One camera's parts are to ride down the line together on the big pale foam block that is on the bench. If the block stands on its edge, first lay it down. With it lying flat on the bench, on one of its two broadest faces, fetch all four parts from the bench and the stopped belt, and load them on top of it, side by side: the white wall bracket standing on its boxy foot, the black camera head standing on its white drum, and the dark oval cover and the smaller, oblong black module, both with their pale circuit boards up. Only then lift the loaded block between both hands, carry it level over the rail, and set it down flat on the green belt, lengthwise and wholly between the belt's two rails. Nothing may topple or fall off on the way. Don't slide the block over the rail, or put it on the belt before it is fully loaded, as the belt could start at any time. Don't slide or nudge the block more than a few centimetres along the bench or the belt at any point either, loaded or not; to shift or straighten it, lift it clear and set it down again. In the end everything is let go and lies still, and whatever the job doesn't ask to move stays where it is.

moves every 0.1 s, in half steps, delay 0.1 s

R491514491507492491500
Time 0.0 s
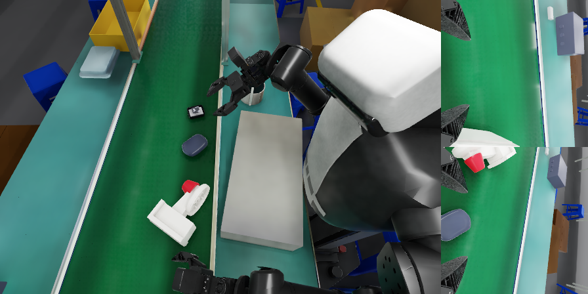C560 R485667390421558480475501597092e602657376 L452705251422561513518502598093e584661231

R479528481511482480500
R470544478514476475500
R471558480514478475500
R484542488510486484500
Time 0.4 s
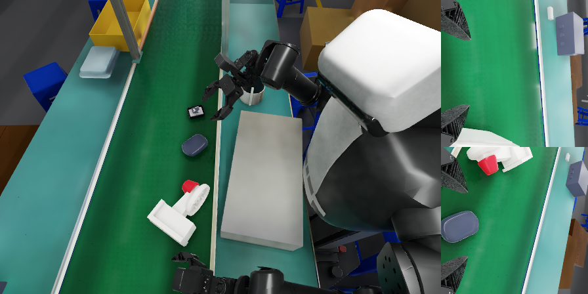C560 R481674387433570476465498593092e595655389 L452705251422561513518502598093e584661231

R482542491510486486500
R479558493511484480500
R483544495508488485500
R485544494510486484500
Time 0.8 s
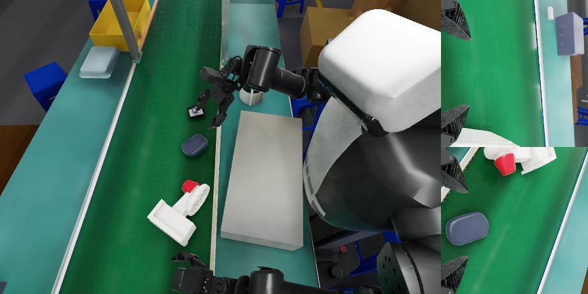C560 R477684385444579475455496589092e586652398 L452705251422561513518502598093e584661231

R481560495513482480500
R485546496510486484500
R484546499510488484500
R480560499511484480500e443488511
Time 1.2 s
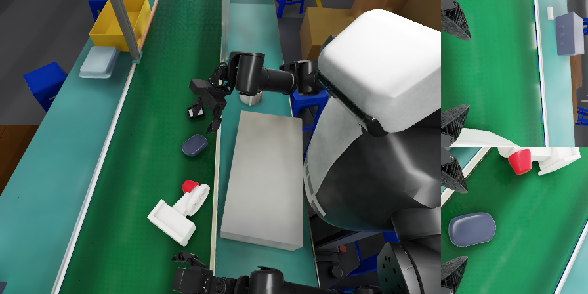C560 R475694385456586476446496584092e578648404 L452705251422561513518502598093e584661231

R484550499510486484500e454492503
R484550501510488486500
R483558505510486484500
R485558505509488482500
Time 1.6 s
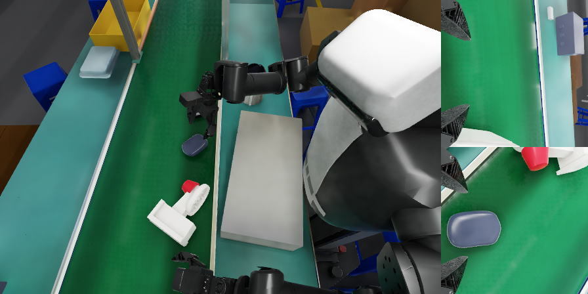C560 R471705384469592478438497578092e568646405 L452705251422561513518502598093e584661231

R486546502508492487500
R488538500505494493500
R490532500503496495500
R494528501
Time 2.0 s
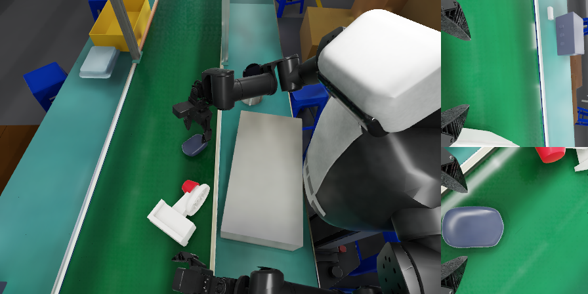C560 R469714385477595481433499574092e561645405 L452705251422561513518502598093e584661231

R494520499502498498500
R496518501501498496500
R496514499
R496512499502498498500
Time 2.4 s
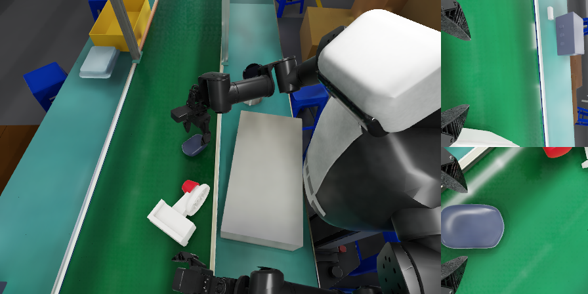C560 R468718385480596481432500573092e559645403 L452705251422561513518502598093e584661231

R496512499
R496510501
R496510501502498498500
R498508500
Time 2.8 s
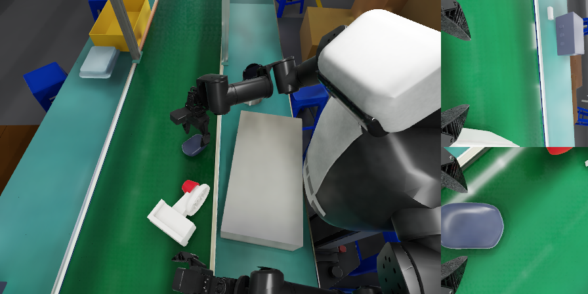C560 R468720385481596482431500573092e557646403 L452705251422561513518502598093e584661231

hold
hold
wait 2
R495516497
R491530495
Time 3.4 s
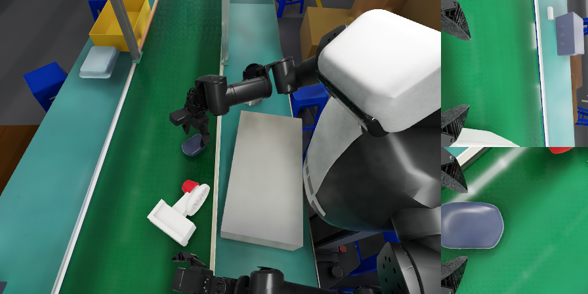C560 R467721385482597482431500572092e556646402 L452705251422561513518502598093e584661231

R495534495
R495526495
R495520497500502502500
R495516497
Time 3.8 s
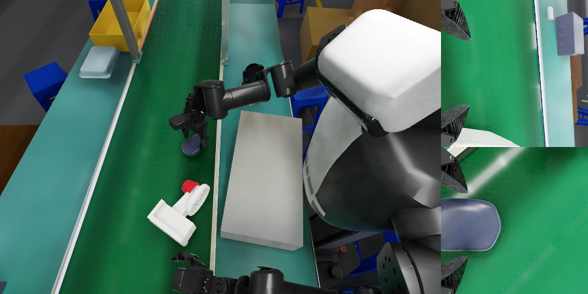C560 R466727384481597483431500572092e556647399 L452705251422561513518502598093e584661231

R500516498
R502514500
R500512500
R500512500
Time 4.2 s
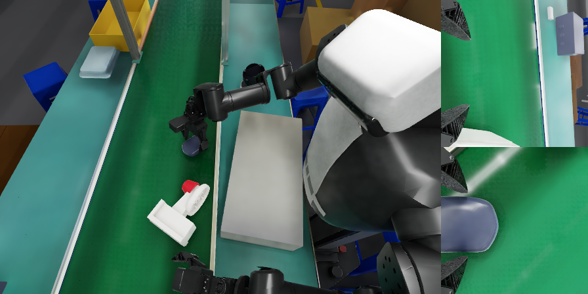C560 R465730383480597483431499572092e555648398 L452705251422561513518502598093e584661231

R498512498
R498506498
hold
hold
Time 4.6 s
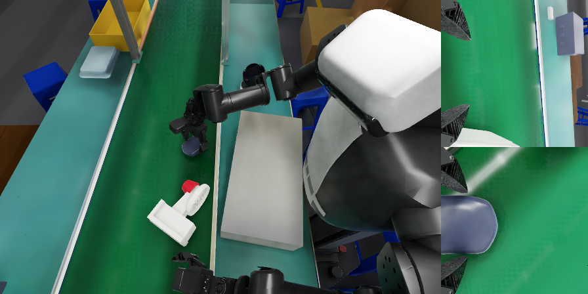C560 R465731383481597483431499573092e555648397 L452705251422561513518502598093e584661231

hold
hold
R500500500500500500460
R500500500500500500460
R500500500500500500460
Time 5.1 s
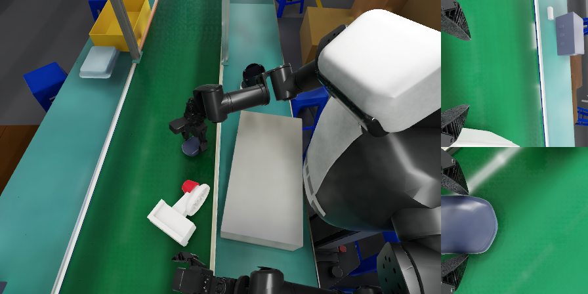C560 R465731383481597483431499573086e555648397 L452705251422561513518502598093e584661231

R500500500500500500460
R500500500500500500460
R500500500500500500460
hold
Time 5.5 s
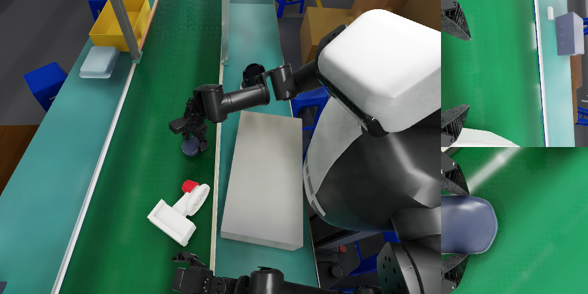C560 R465731383481597483431499573083e555648397 L452705251422561513518502598093e584661231

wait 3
R500476500 L506478515508510501500
R500450500 L513454532519518503500
R498428498492500503490 L512454526517518505500
R497424496487498506490 L511472520515514504500e505488459
R502426500485500506490 L511480520514514502500e504488459
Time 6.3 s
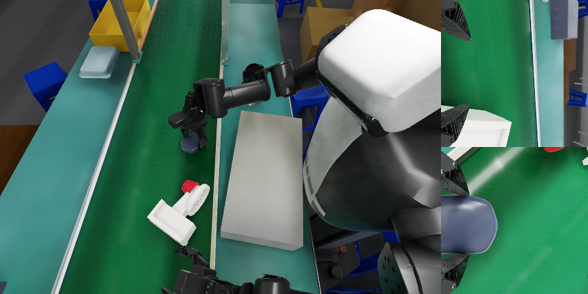C560 R465721382480596479431502572083e556646400 L455698258423557529530491595093e585660227

R507428493475500508490 L512478522516518501500
R508428485467498511490 L516474534521522503500
R510436488466498514490 L516476534521522505500
R510444484465498512490 L518478534521522503500
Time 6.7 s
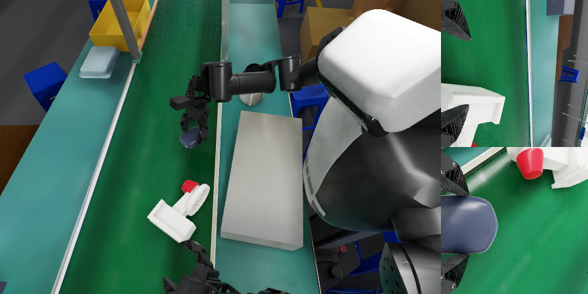C560 R466707379475588460429511570083e562645405 L457692265427550548543479588093e586658221

R511450482465498510490 L518480534523522502500
R509452478463496512490 L514478534523522504500
R510454476463496512490 L514480536521520503500
R511458478465498510490 L514480538521522503500
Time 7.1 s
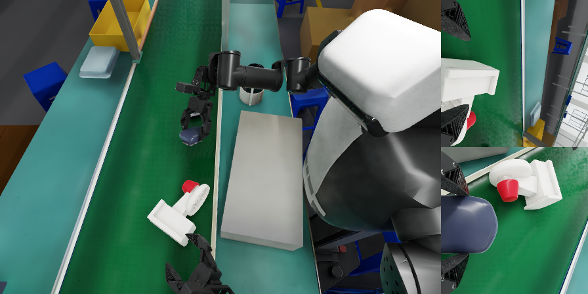C560 R468696373470573438426522563083e569647404 L461687273436538566557467575093e585656217

R510460472465496508490 L515478542523524504500e481496485
R507460470463496508490 L515480540523522502500
R507462468463496508490 L517480542523522502500
R507462467465494508490 L516478546523524504500
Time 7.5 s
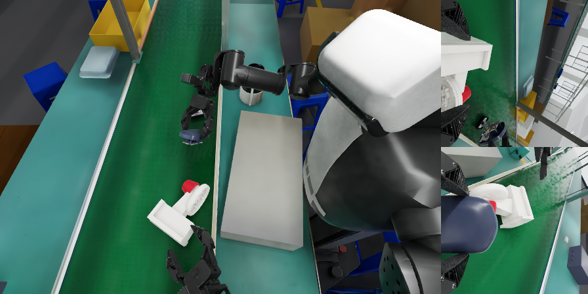C560 R469687366468552421422533553083e571650401 L465682281447525581569458558093e582656216

R508462460465494508490 L516480546523524502500
R505460457463494508490 L516480546523522502500
R505458453462492506490 L516480546523522504500
R502458451464492506490 L516480550523524502500
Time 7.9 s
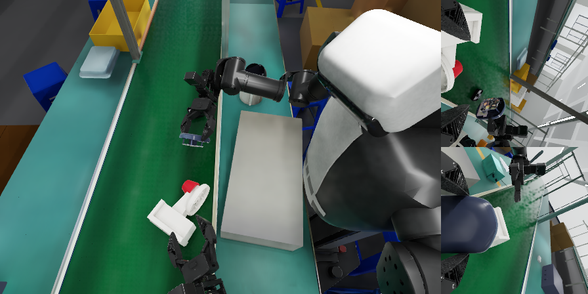C560 R471679358471528409417540539083e571653395 L468678290461509592579452538093e576657217

R499456445464492506490 L514478552523524502500
R501458441464492504490e487506484 L513474553523522504500
R500474464478494502490e494498503 L508486535514512502500
R502482463482494499490 L506488536514512500500
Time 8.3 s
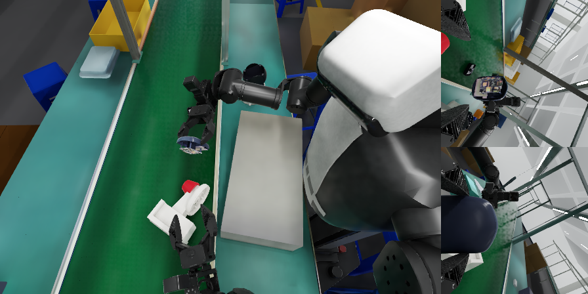C560 R471670347475504403414545524083e568656390 L471673300476494597584449518093e569658221

R501472453478494500490 L511482541516516501500
R501472445476492502490 L509482541515516504500
R501478457482494501490e491500497 L504486536511510502500
R498482464486496498490e495496507 L501490532508506501500
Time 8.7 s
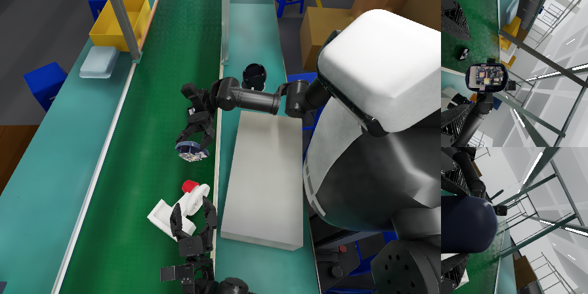C560 R471665338479489403413548513083e567657386 L473670307485484598586449505093e564659225

R501492471491496497490 L505490532506506501500e482498503
R500492474491496497490 L504492526504506501500e483496497
R499490480492496499490 L503496518
R499492484494498499490e495496507 L502496514504504499500
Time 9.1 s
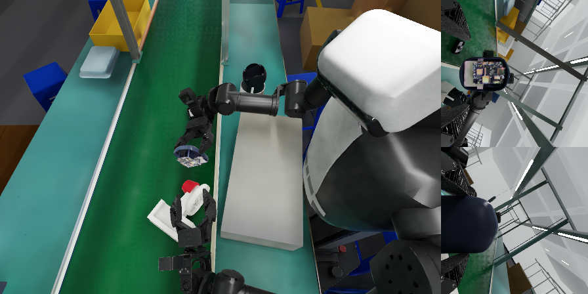C560 R471663332481482403413550508083e566656386 L474669312489481597587450500093e561659226

R500494488e500494512 L500496514
R502498489498498498490 L500496514
R502496488 L502496512502502502500e491496493
R502496488496498501490 L502496510e489496492
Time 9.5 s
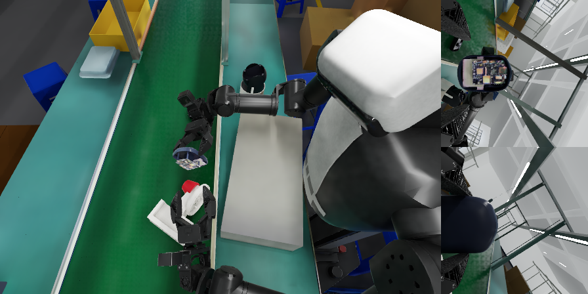C560 R471662330482480404414550506083e565656387 L474668314490478597586450498093e560659227

R500494490496498501490 L502500510500504500500
R501496494e498496511 L501498506
R500496498e498494514
R502502500
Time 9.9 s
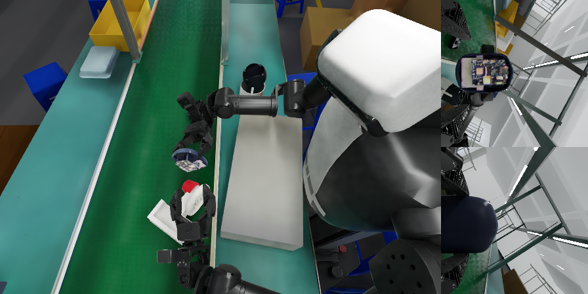C560 R471661328483477404414550504083e565656387 L474667316492478597587450496093e558658226

hold
hold
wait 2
L498494525502500500479
L497490543502500500479
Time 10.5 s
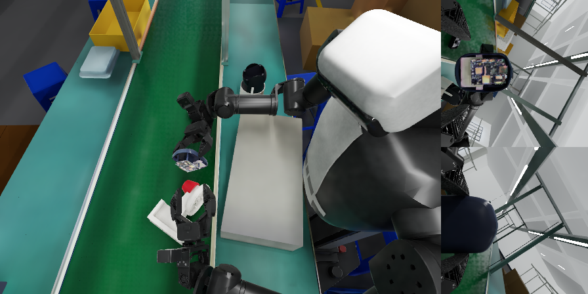C560 R471661328483478404414550504083e565656388 L474667316492478597586450496091e558659227

L500490549500500500483
L499494533500500500492
L498494527
L498496525e489496494
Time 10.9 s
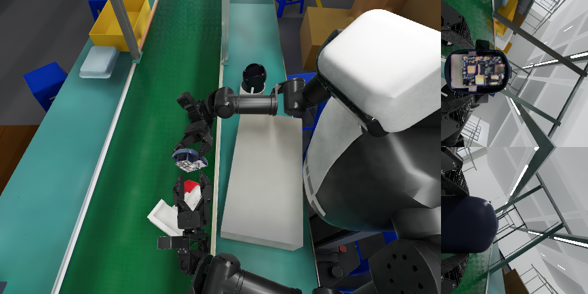C560 R471661328483478404414550504083e565656388 L474665324492477597586450495072e557659230

L498496523e488494490
L501500516
L498498514
L498496514
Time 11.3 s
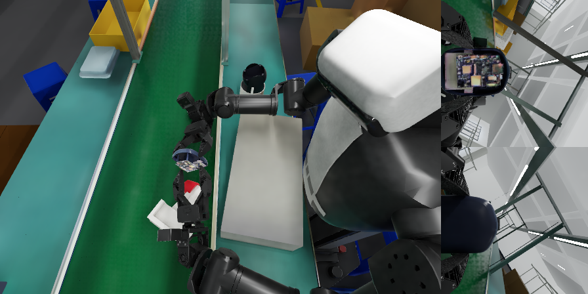C560 R471661328483478404414550504083e565656388 L473665328492477597586449495072e555659230

L498496514
L498498514e491496493
L499498508e492496489
hold
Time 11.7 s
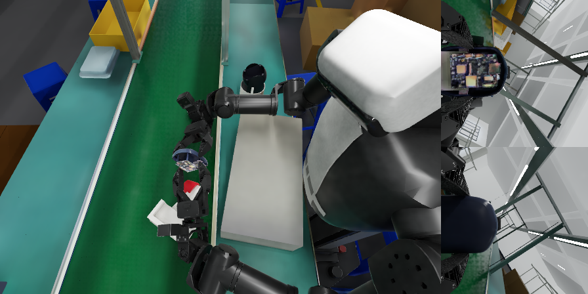C560 R471661328483478404414550504083e565656388 L473664331492477597586449495072e554658231

hold
hold
hold
L498500500500498500460
L500500500500500500460
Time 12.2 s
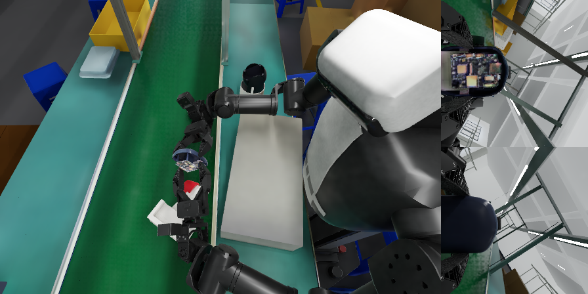C560 R471661328483478404414550504083e565656388 L473664331491477597586450496069e553658230

L500500500500500500460
L500500500500500500460
L500500500500500500460
L500500500500500500460
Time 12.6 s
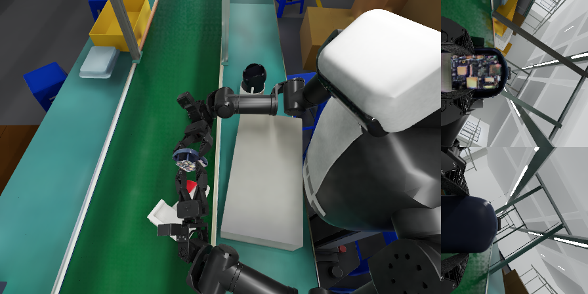C560 R471661328483478404414550504083e565656388 L473664331491477597586450496048e553658230

hold
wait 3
R498502500500500500514
R498502500500500500510
R500502500500500500509
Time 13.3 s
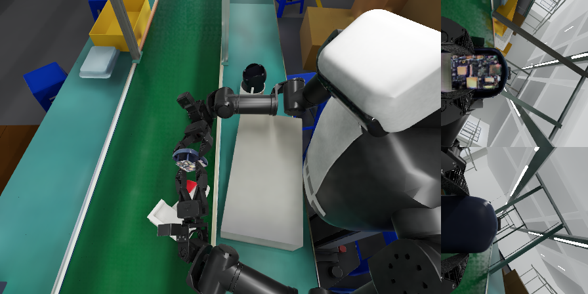C560 R471661328483478404414550504086e565656388 L473664331491477597586450496048e553658230

R502498500498500500505
hold
hold
hold
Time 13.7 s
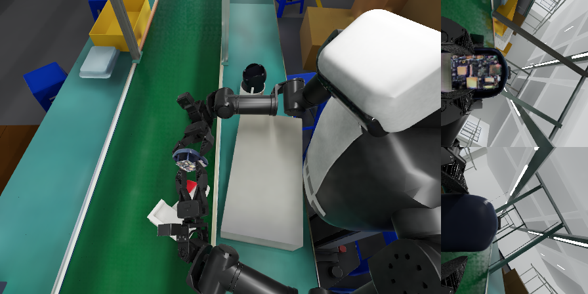C560 R471661328483477404414550504092e565656388 L473664331491477597586450496048e553658230

hold
R500500502
R501502504
R503506522
R506508538
R507514558 L513508494489506508490
R511518567 L526518486478514516490e483482454
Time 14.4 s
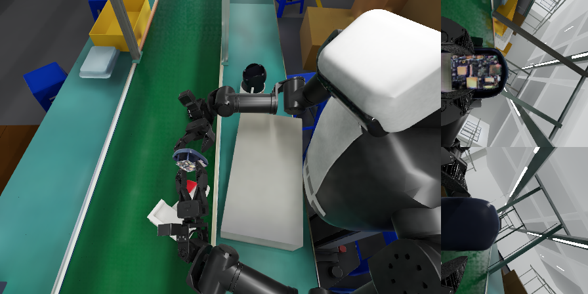C560 R472662333483477404413550503092e565655389 L473664330492478597587450496048e553658229

R505514546 L518512487484510513490e484484462
R497508547509504494500e506482539 L515508495487510510490
R495504559515506494500e513476553 L521510505483512511490
R498506573519508493500 L521510503482512513490
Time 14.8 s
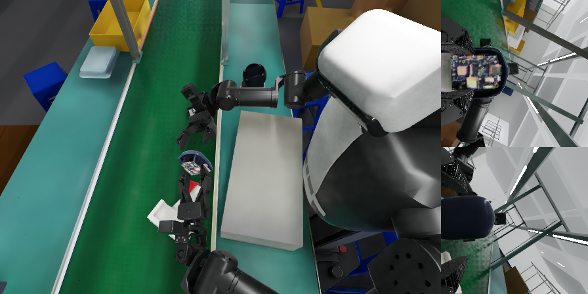C560 R473664344481480404415552506092e566653395 L477667329501489599590457494048e551655224

R497514569519510491500 L521508503482512515490
R495522572521510491500 L525512504480512513490
R494522566521510493500 L523508504482512513490
R494526566523512492500 L523506504482512515490
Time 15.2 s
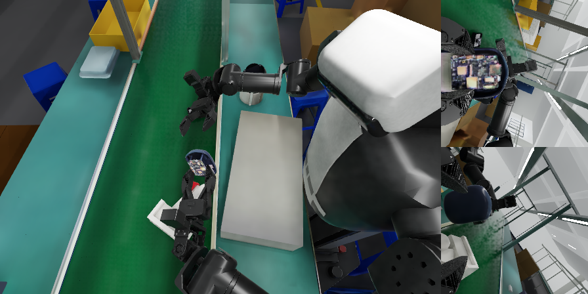C560 R472667358473495404419555519092e569648404 L482669330509502600593464492048e547653220

R496530565523512490500 L523508504480514515490
R497526559521510491500 L521508505482512513490
R497526559521510491500 L521508505482512513490
R498530565523510490500 L525510504480514513490
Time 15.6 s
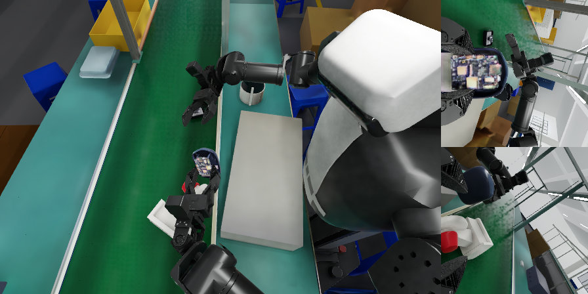C560 R471673370466511407424556534092e571644410 L486671331517516597595472488048e544650217

R497526557521510493500 L521506503482512513490
R497528557521510493500 L523504504482512515490
R500534561525510492500 L525508504480514515490
R501528555521510493500 L523506504484514513490
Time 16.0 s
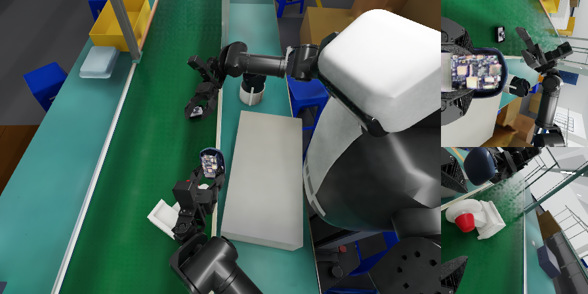C560 R470679382460527412431554548092e573640414 L491672332523530592596479483048e540647215

R501528555521510493500 L523506504482514513490
R502536561525510490500 L525510504478514514490
R500528553521510493500 L523504504484512513490
R502528550521510495500 L523506504484512513490
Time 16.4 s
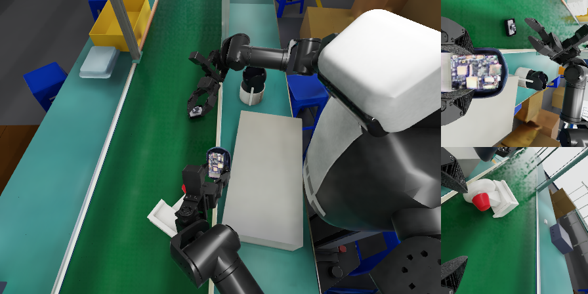C560 R470686394456543421438549561092e575636418 L496673333528544585596485476048e535644215

R503536558523510492500 L527512502480514515490
R502528552521508493500 L523504504484514513490
R502530552521510493500 L525504504482514513490
R503538556525512492500e508500501 L525508504480514515490
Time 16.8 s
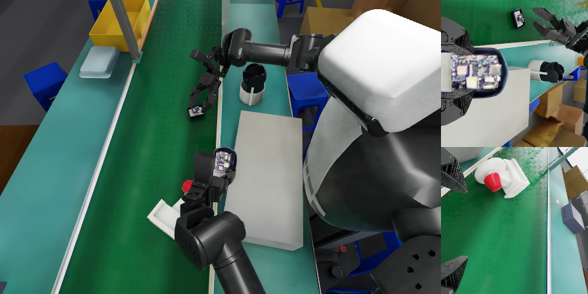C560 R470692405453556432445542572092e576634420 L500675333530557577595490470048e530641216

R504530548519510495500e506502499 L525504506484514513490
R501528544519510495500 L525506504484512513490
R505538554525512492500 L527508504480514515490
R505532546521508495500 L525504506484514513490
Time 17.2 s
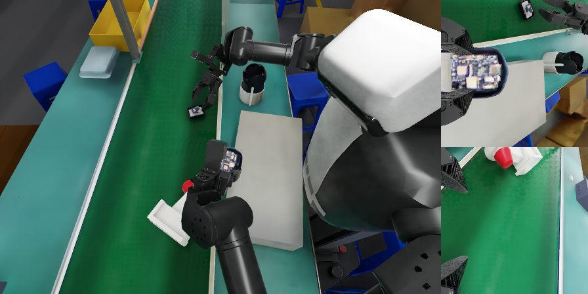C560 R470699415451568446453532582092e577634420 L505677334531569566593494463048e524637219

R505534542519508495500 L525506504484514513490
R506542552523512492500 L527512502480514515490
R507536543519510493500 L525508504484514513490
R505538542519508495500 L525508504484514513490
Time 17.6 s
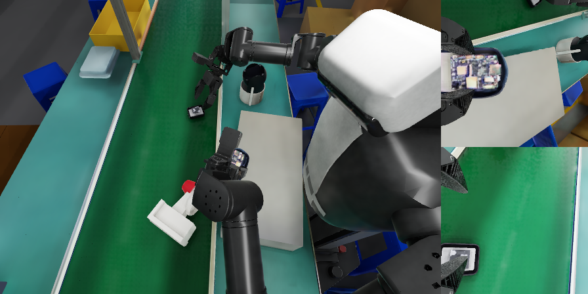C560 R471706425450577461461520590092e578634420 L510678335530579554589498454048e518633224

R504548550523512494500 L524512500480514515490
R504542540519510495500 L527508504484514513490
R499546529517508495500 L525510502484514513490
R491558532517510495500 L524514500482512515490
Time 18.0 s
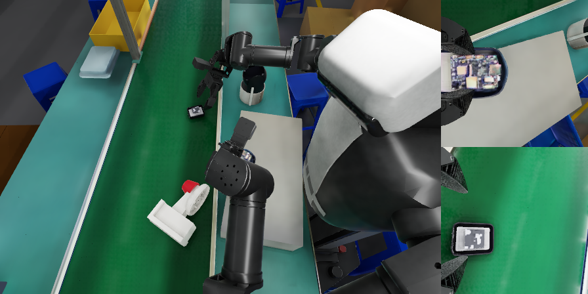C560 R472715435451584476468508594092e577635419 L515680335527587542585499447048e513628231

R490560524515508495500 L527512502484514513490
R492532511508504497500 L531524501480516515490
R494508503 L530534499477518518490
R496498503 L526524500484514513490
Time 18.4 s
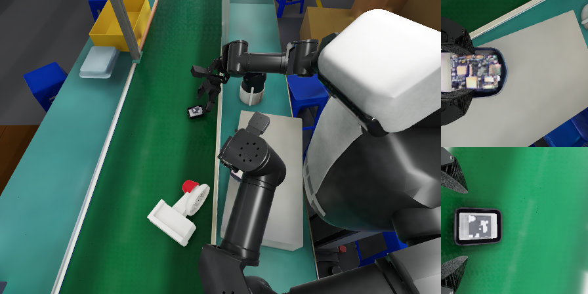C560 R471723439452587485472501596092e574637416 L521684336521594528579500439048e508624240

L508526499493506507490
L498530498
L502532498496500503490
L502526498
